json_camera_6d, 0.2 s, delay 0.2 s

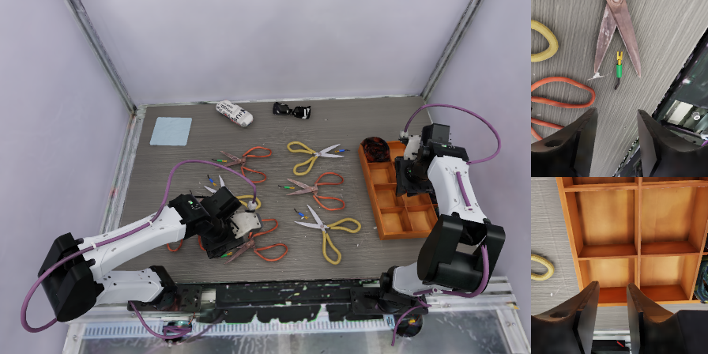R 394 42 925, 3 20 98, 100 -1 -3, 25. L -127 192 900, 27 42 87, 35 80 -49, 40. Camera 955, -3 -51 -86
{"right": {"position": [0.394, 0.042, 0.925], "rotation": [-0.008, -0.980, 0.197, 1.000, -0.014, -0.027], "gripper": 0.025}, "left": {"position": [-0.127, 0.192, 0.900], "rotation": [0.897, -0.437, -0.067, 0.352, 0.797, -0.491], "gripper": 0.040}}

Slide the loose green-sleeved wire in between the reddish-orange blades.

{"done": true}
